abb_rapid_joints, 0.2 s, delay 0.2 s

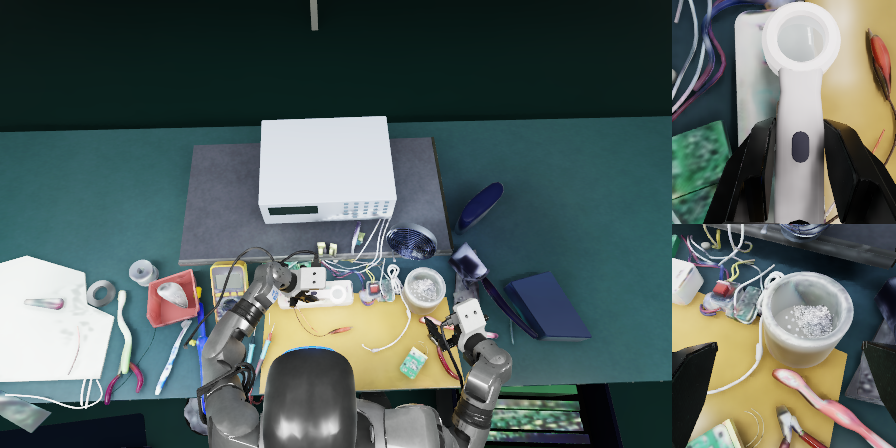R joints 3 -26 -41 -28 4 53 66, 228 -272 153, 74 34 -58, 37 -93 -6, 82. L joints -61 31 -48 28 -4 24 -64, 309 15 70, -4 -57 -82, -100 5 2, 26. Camera 22 -18 1067, 43 -2 -90, -4 -100 0
T_ROB_R: MoveAbsJ [3.2,-26.0,-41.2,-28.5,3.8,52.9,65.8], vmax, fine, tool0;
T_ROB_R: g_MoveTo 81.8;
T_ROB_L: MoveAbsJ [-60.8,30.8,-47.5,27.6,-3.6,23.5,-63.8], vmax, fine, tool0;
T_ROB_L: g_MoveTo 26.1;

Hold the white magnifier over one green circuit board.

T_ROB_L: MoveAbsJ [-62.4,27.5,-47.5,35.6,-3.0,21.5,-61.9], vmax, fine, tool0;
T_ROB_L: g_MoveTo 0.0;
